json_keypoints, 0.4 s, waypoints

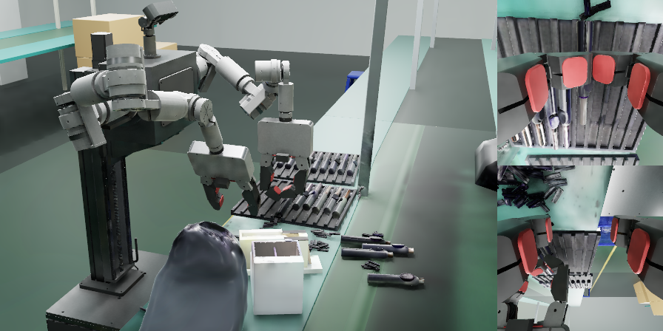R 316 -63 83, -1 55 -84, -100 0 1, 106. L 432 93 50, 1 0 -100, -100 2 -1, 1. Camera 935 -1681 852, -32 88 -34, 94 34 0
{"right": {"points": [316.7, -128.4, 184.0, 378.6, -62.9, 82.8, 252.6, -62.9, 84.1]}, "left": {"points": [430.7, 93.1, 169.5, 421.5, 92.8, 49.4, 442.5, 92.4, 49.7]}}

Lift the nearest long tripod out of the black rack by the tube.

{"right": {"points": [314.8, -128.3, 183.7, 376.4, -62.6, 82.5, 250.6, -62.8, 84.0]}, "left": {"points": [429.6, 92.6, 169.1, 420.2, 92.1, 49.1, 440.2, 91.7, 49.2]}}
